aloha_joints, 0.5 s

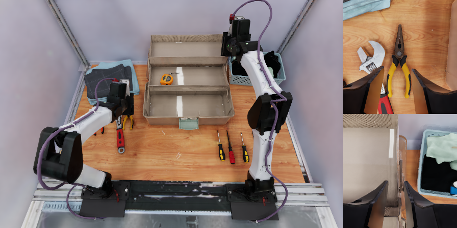R joints 9 127 129 -34 6 4, 606 -228 230, 84 1 -54, 2 -100 0, 26. L joints -12 85 49 -12 -12 -8, 363 254 82, 67 6 -74, 3 -100 -5, 45. Camera -114 12 854, 50 2 -86, 2 -100 -2
[-0.216, 1.489, 0.862, -0.202, -0.203, -0.138, 0.51, 0.155, 2.225, 2.256, -0.589, 0.108, 0.072, 0.29]

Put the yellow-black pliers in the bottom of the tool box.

[-0.209, 1.528, 0.858, -0.166, -0.198, -0.132, 0.50, 0.155, 2.225, 2.256, -0.589, 0.108, 0.072, 0.30]
